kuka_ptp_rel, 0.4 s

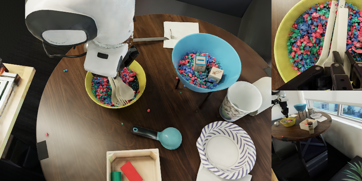R joints 9 2 12 -125 6 127 66, 495 211 101, -5 10 -99, 76 65 2, 10. Camera 606 -112 668, -8 44 -89, 98 17 0

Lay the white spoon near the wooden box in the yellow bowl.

PTP_REL {A1 0.54, A2 0.78, A3 0.32, A4 0.62, A5 0.72, A6 0.78, A7 5.74}
GRIP(0.0)
